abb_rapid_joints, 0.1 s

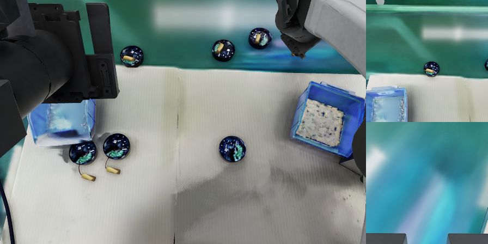R joints 8 141 116 -45 42 62, 538 -217 19, 34 -64 -69, -88 -47 -1, 7. L joints 1 72 71 -40 -1 0, 340 207 227, 75 2 -67, 3 -100 0, 74. Camera 156 68 537, 35 0 -94, 0 -100 0
T_ROB_R: MoveAbsJ [7.6,140.6,116.1,-44.9,42.3,61.8], vmax, fine, tool0;
T_ROB_R: g_MoveTo 7.3;
T_ROB_L: MoveAbsJ [0.9,72.5,71.0,-40.1,-0.5,-0.3], vmax, fine, tool0;
T_ROB_L: g_MoveTo 73.7;

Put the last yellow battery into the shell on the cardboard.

T_ROB_R: MoveAbsJ [9.2,130.7,111.7,-42.3,41.4,59.8], vmax, fine, tool0;
T_ROB_R: g_MoveTo 0.0;
